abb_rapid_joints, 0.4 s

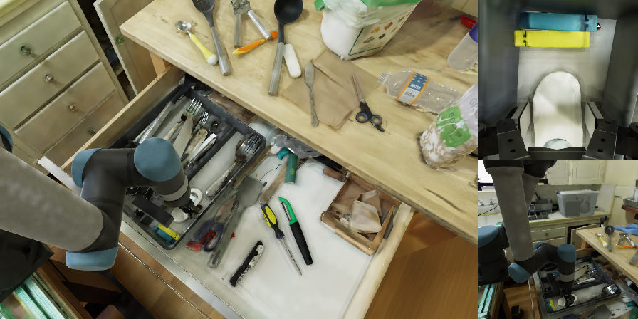R joints -229 -59 144 -175 -90 124, 333 -176 -166, 0 0 -100, -13 99 0, 52. Camera 232 -451 612, 35 29 -89, 64 -76 1
MoveAbsJ [-228.7,-59.1,144.2,-175.2,-90.1,123.7], vmax, fine, tool0;
g_MoveTo 52.3;

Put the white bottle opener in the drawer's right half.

MoveAbsJ [-228.8,-58.1,144.2,-175.9,-90.1,123.6], vmax, fine, tool0;
g_MoveTo 52.0;
